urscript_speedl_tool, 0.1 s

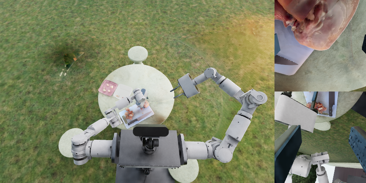R 269 1011 550, -68 72 -11, 40 24 -89, 51. L 55 1288 605, 26 96 12, 37 -21 90, 93. Camera 1355, -2 87 50, 100 2 0

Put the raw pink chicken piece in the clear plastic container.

speedl(in_tool([0.000, 0.000, 0.000, 0.00, 0.00, 0.00]), a=5) # right
rq_move(120) # right
speedl(in_tool([0.014, 0.002, 0.000, 0.00, 0.02, 0.01]), a=5) # left
rq_move(0) # left
